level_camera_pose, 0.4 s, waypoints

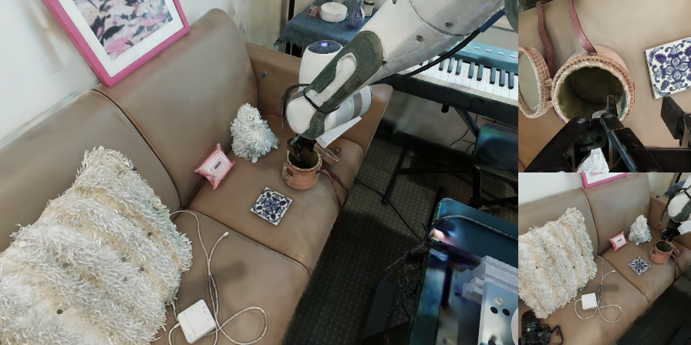R 137 654 563, 1 100 2, -76 2 -65, 48. Camera 862, 0 80 60, 100 0 0
R534664391501600502424502435048

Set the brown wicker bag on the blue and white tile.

R529685396500600500423500436048
